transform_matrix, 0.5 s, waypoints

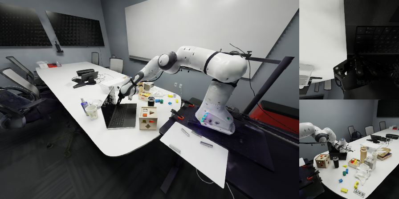R 776 244 34, 34 36 -87, -72 69 1, 0. Camera 1 611 610, 55 -64 -54, -75 -66 3
matrix: -0.603 -0.722 0.340 0.776 -0.625 0.692 0.361 0.244 -0.496 0.005 -0.868 0.034; gripper: 0.000

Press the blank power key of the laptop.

matrix: -0.604 -0.721 0.341 0.776 -0.627 0.693 0.356 0.243 -0.493 0.002 -0.870 0.027
